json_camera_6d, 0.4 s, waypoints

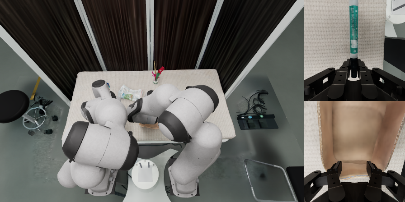R -64 121 1160, -22 47 85, -3 87 -49, 49. L -267 108 1102, 1 60 80, -1 80 -60, 14. Camera 1130, 1 -48 -87
{"right": {"position": [-0.064, 0.121, 1.160], "rotation": [0.975, 0.135, 0.176, -0.033, 0.872, -0.488], "gripper": 0.049}, "left": {"position": [-0.267, 0.108, 1.102], "rotation": [1.000, 0.002, -0.020, -0.014, 0.797, -0.604], "gripper": 0.014}}

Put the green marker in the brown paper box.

{"right": {"position": [-0.083, 0.107, 1.170], "rotation": [0.972, 0.198, 0.124, -0.115, 0.868, -0.483], "gripper": 0.049}, "left": {"position": [-0.282, 0.119, 1.100], "rotation": [0.999, -0.030, 0.027, 0.040, 0.762, -0.646], "gripper": 0.000}}
